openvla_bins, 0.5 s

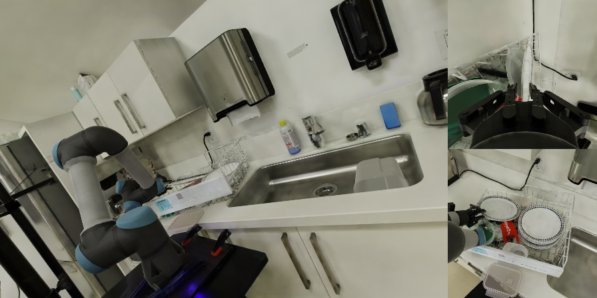R -336 222 1400, 79 6 61, -6 -98 17, 30. Camera 572, -45 -88 -18

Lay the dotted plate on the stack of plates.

131 128 130 128 128 128 90
